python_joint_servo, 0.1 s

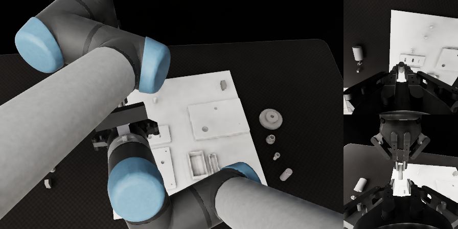R joints -154 -72 131 -197 -98 7, 481 95 157, 73 20 -66, 26 -96 0, 31. L joints -204 -71 96 -107 -97 -39, 548 114 151, -19 -5 -98, 26 -96 0, 14. Camera 153 -8 760, 50 0 -87, -1 -100 0
right.servo_j([-2.689, -1.261, 2.285, -3.441, -1.712, 0.122])
right.gripper.move(0.031)
left.servo_j([-3.569, -1.244, 1.682, -1.861, -1.695, -0.682])
left.gripper.move(0.014)

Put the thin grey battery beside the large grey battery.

right.servo_j([-2.683, -1.306, 2.305, -3.416, -1.718, 0.126])
right.gripper.move(0.032)
left.gripper.move(0.000)
